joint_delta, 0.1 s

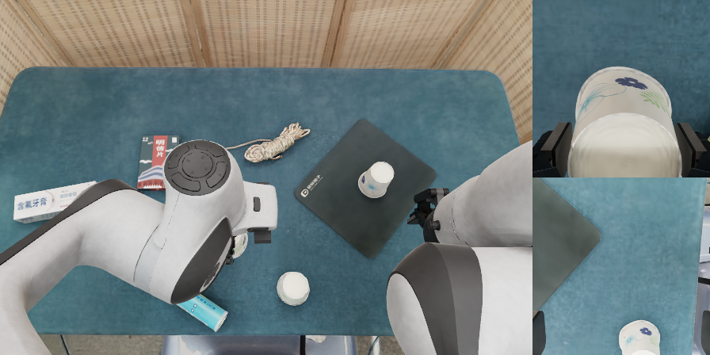R joints 1 -41 0 -153 -1 112 44, 330 -250 307, 0 -2 -100, -100 -3 0, 85. L joints -13 -12 -16 -149 -5 137 18, 375 54 179, -1 0 -100, -100 -6 1, 57. Camera 233 -21 857, 36 1 -93, 3 -100 0

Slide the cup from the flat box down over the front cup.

L478485475486485501463501
